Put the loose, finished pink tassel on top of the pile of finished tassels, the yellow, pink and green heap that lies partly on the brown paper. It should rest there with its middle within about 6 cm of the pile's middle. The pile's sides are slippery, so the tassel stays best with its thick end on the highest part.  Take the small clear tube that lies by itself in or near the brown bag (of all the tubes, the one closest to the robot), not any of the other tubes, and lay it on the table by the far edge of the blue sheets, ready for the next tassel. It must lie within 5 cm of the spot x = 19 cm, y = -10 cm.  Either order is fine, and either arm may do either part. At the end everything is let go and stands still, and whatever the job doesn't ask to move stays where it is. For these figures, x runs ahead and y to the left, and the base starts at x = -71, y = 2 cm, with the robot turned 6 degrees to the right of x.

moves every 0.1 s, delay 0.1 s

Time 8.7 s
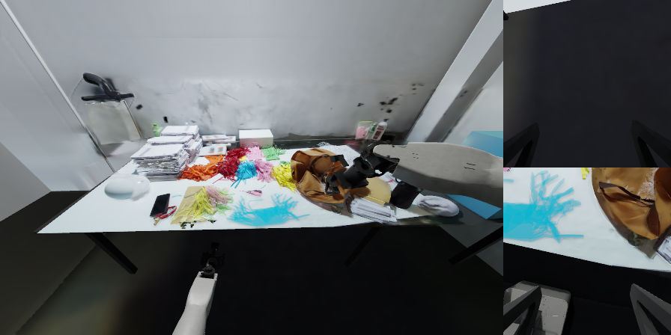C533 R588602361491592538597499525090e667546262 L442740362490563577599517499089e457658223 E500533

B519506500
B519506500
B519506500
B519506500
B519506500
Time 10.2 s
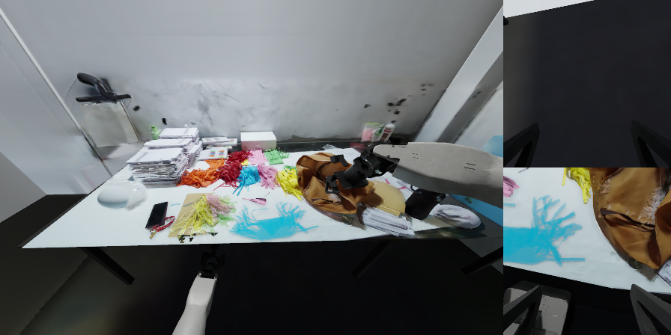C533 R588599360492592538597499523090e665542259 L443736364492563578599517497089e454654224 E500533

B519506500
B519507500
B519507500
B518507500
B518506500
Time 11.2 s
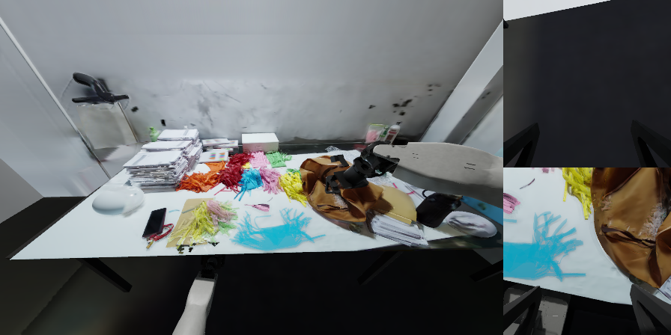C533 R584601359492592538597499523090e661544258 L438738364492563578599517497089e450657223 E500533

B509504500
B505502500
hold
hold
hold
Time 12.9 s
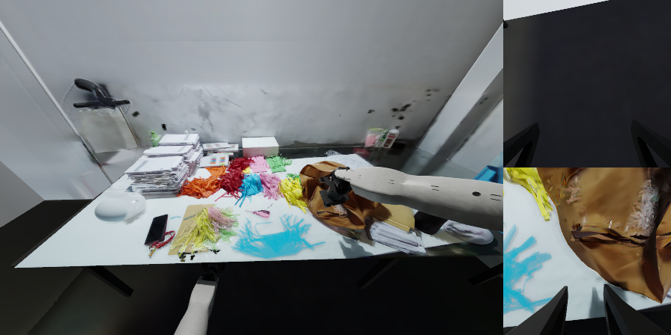C534 R595639369519596522598480505036e651554277 L440749361491563577599517497089e454652231 E500533

R500508512497504494485 L501495503
R502509508497504494484 L500498501
R503507507498504495492 L500502498
R502507503498503496500 L500503497
R501504503498502497500 L501502498
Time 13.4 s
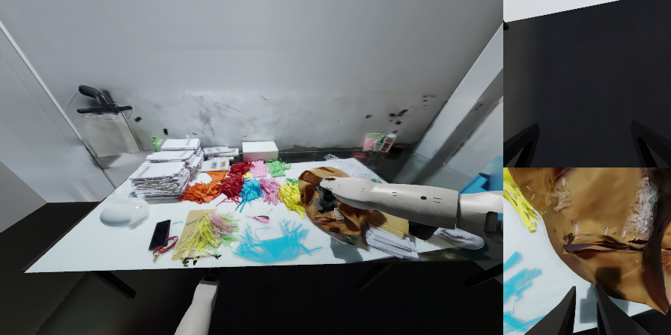C533 R596656375525595519597474501020e644564285 L441759362491563577599517498089e456652241 E500533

R501503504498502497500 L501503500
R501503504499502497500 L500505497
R501503504499501497500
R501503503499501497500e492498505 Le503481524
R501502503 L500498502
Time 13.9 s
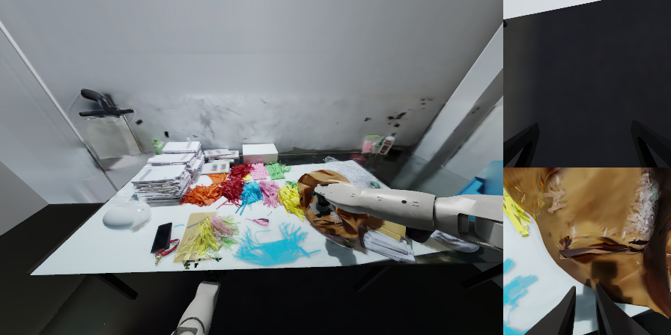C533 R597667378529594516596470499020e639570290 L441767365492563577599517497089e457650253 E500533

L501505496
L500507494
R499498500 L499504497
R499498500 L500499501
L501496504
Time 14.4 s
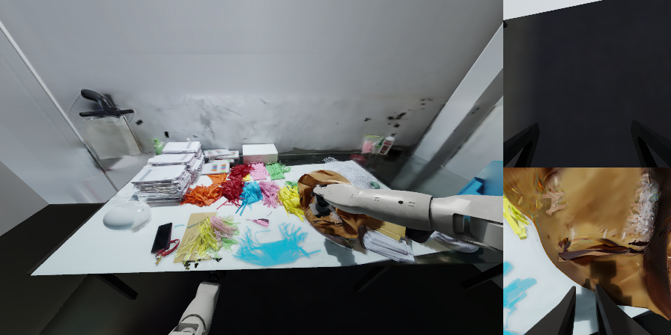C533 R597669378530594516595470499020e638571291 L441770363492563577599517497089e457649255 E500533

R500498500 L501497502
hold
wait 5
R508509507498503499500
R516520514496507499500
R512517511496506499500
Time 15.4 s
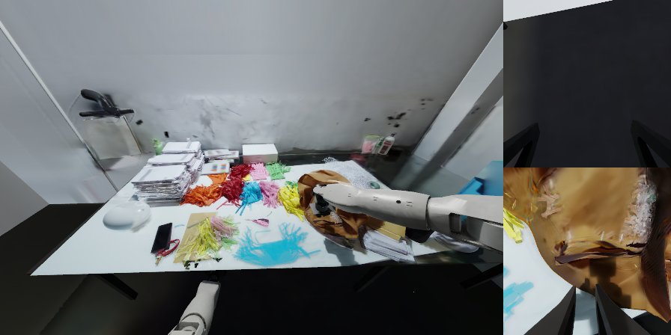C533 R601672381533594513595468495020e635573292 L441769364492563577599517497089e457649255 E500533

R510518509496505500500
R510519510495505500500e484521506
R514519513496506499500e482524505
R509516503497504499500
R507514501497503499500
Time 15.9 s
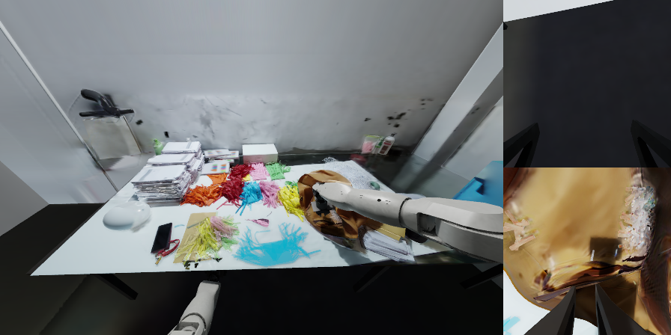C533 R606679386534594505594467489020e628580295 L441769364492563577599517497089e457649255 E500533

R506510505498503500500
R506508507498503500500
R504507505498502501500
R503506503498502500500
R503506503e492511500
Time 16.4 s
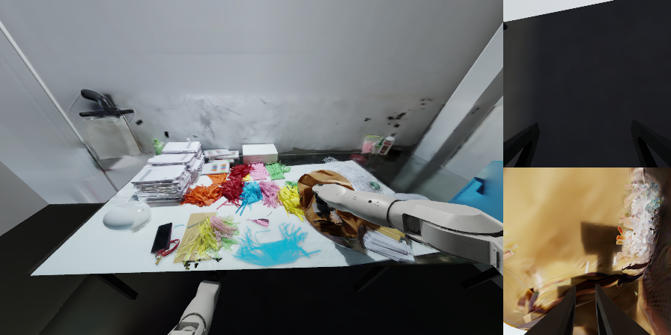C533 R610684388535594499593465486020e623585297 L441769364492563577599517497089e457649255 E500533

R502505503499502500500e493511499
R503507501
R503506501498502500500
R502503500
Re499504498
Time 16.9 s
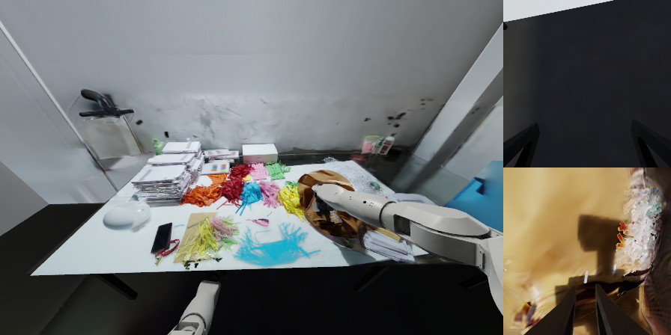C533 R611686390535594497592465484020e620588298 L441769364492563577599517497089e457649255 E500533

Re501503497
hold
hold
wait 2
R502501499500500500495
R503504498500500500495
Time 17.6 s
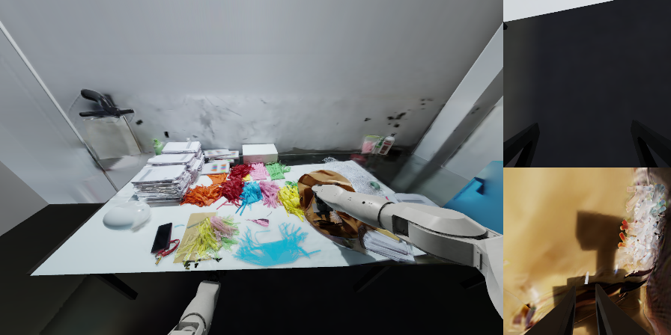C533 R611687389535594496592465484019e619590298 L441769364492563577599517497089e457649255 E500533

R504505498500500500495
R503506498e501514493
R504506498e500516491
R504510494
R505510493
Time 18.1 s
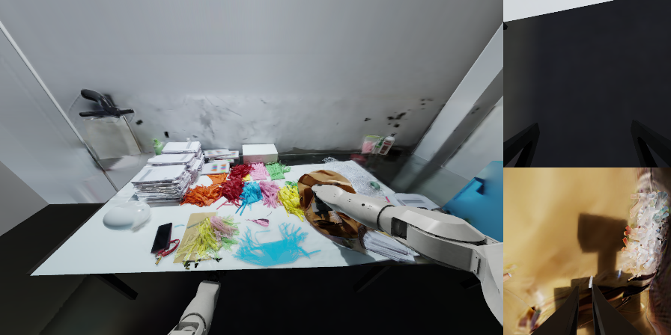C533 R611689390534594497593466484014e619593297 L441769364492563577599517497089e457649255 E500533

R505507497
R503504500e499507497
R503504500e499507496
R502507497
R503507496
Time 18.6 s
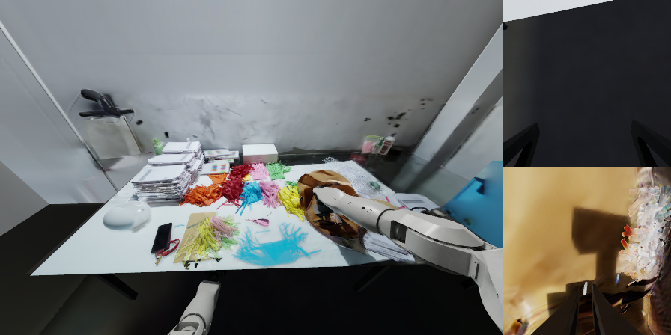C533 R614691389535594497592465484014e618595296 L441769364492563577599517497089e457649255 E500533

R502506498
R501505499
R500505500
R501505499
R500500500
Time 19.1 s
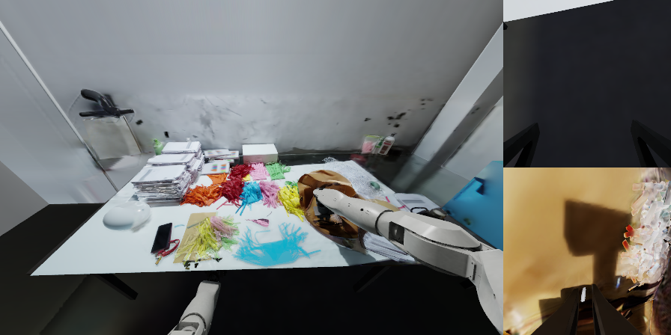C533 R614693389535593496592465485014e618596296 L441769364492563577599517497089e457649255 E500533

R500500500
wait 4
R501501500500500500495
R501501500500500500495
R501501499500500499495
R502500499500500499495
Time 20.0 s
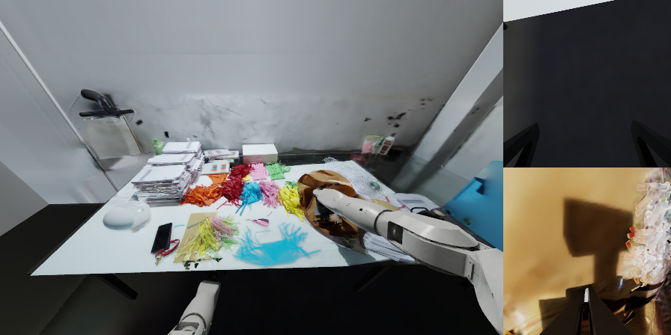C533 R614693389534594497593465484005e617596296 L441769364492563577599517497089e457649255 E500533

hold
hold
hold
R500500499500500500506
R500500500
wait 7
R494488500501499500500
R488476501502499500500
R478469502504496503500
R500500500500500500500 B500500500
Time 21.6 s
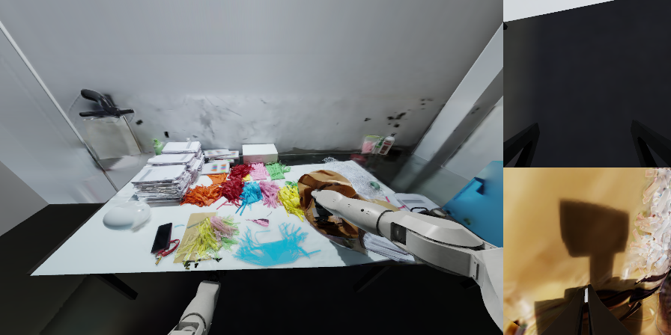C533 R611691388537593498592463486005e619595295 L441769364492563577599517497089e457649255 E500533

R500500500500500500500
R505498503
R493496502
R494496502
R496496502
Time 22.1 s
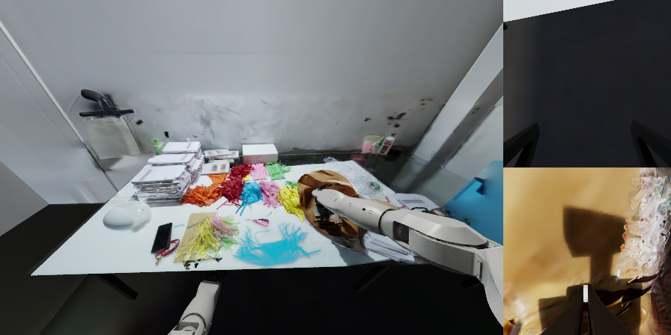C533 R613691387538593498591462485005e620594295 L441769364492563577599517497089e457649255 E500533

R496496502
R495494504
R495491505
R496493504
R495493504501499501500
R496492505
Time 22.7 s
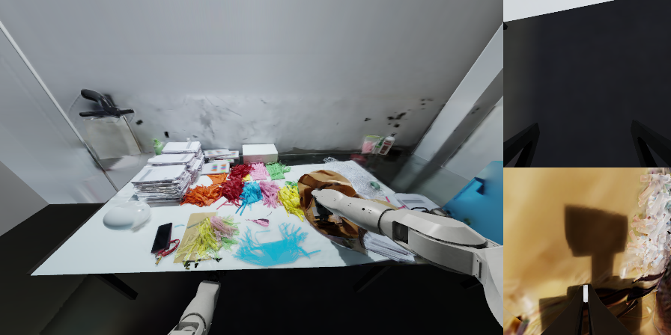C533 R612692387536593497592464486005e620594296 L441769364492563577599517497089e457649255 E500533

R496490506501499501500
R496489506
R497489505502499501500
R496490505
R497492504
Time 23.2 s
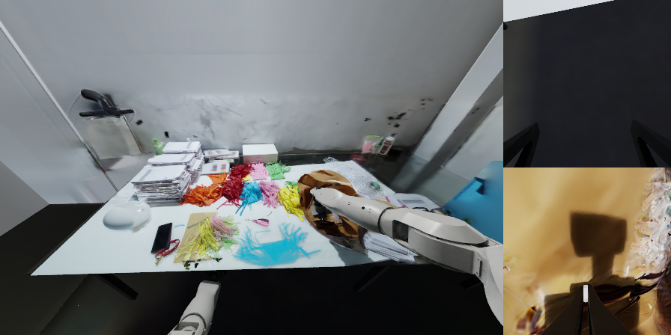C533 R608689388535594499593465488005e620593296 L441769364492563577599517497089e457649255 E500533

R500491503
R499489503501500501500
R499487504
R500491502
R501494502
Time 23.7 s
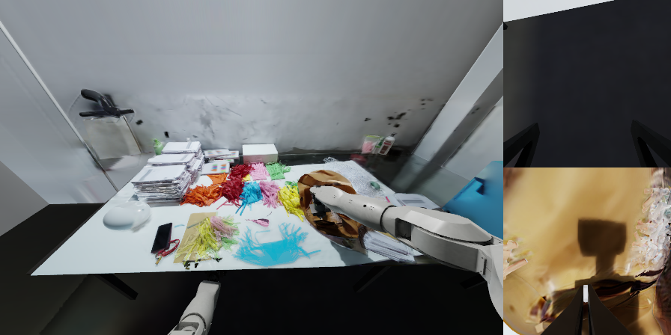C533 R607687389534594500593467488005e621591296 L441769364492563577599517497089e457649255 E500533

R501496502
R501496502
R501496502
R501496502
R501496502
R501497501
